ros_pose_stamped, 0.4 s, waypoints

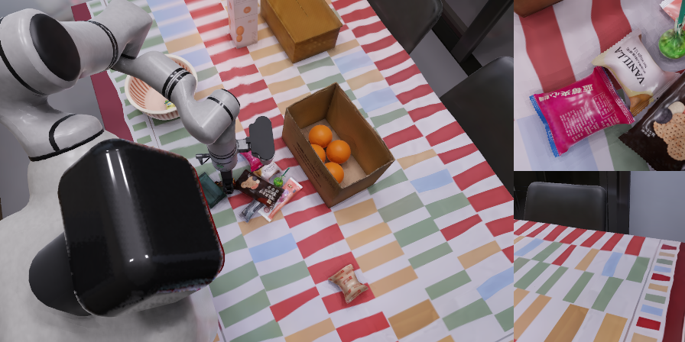R 335 -401 150, 74 35 -57, 41 -91 -2, 62. L 185 222 16, 0 0 -100, -29 -96 0, 30. Camera 130 -93 829, 15 36 -92, 92 -38 0
right_pose: {position: {x: 0.3353, y: -0.4005, z: 0.1504}, orientation: {x: -0.868, y: -0.181, z: -0.449, w: 0.108}}
right_gripper: {position: 0.0620}
left_pose: {position: {x: 0.1855, y: 0.2223, z: 0.0159}, orientation: {x: -0.989, y: 0.146, z: 0.001, w: 0.002}}
left_gripper: {position: 0.0297}

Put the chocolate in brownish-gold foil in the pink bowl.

left_pose: {position: {x: 0.1841, y: 0.2233, z: 0.0154}, orientation: {x: -0.989, y: 0.146, z: 0.001, w: 0.002}}
left_gripper: {position: 0.0000}
